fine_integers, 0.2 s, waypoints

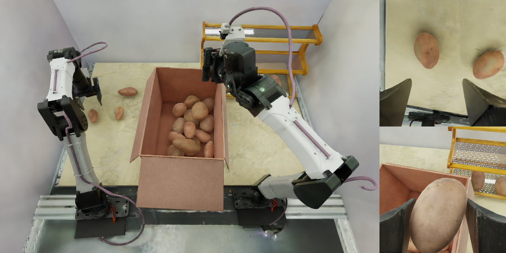R 366 -135 368, 93 15 -32, 13 -99 -9, 68. L 438 390 92, 0 4 -100, 32 -95 -4, 72. Camera -122 -17 859, 48 -4 -88, -6 -100 1
36554,-13474,36803,-24387,-832,-17331,6800,43760,38956,9209,-30618,-4971,-176,7220

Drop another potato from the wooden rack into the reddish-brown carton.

35619,-12414,33803,-24479,-816,-17250,2713,44820,39891,6209,-30579,-4979,-180,7148
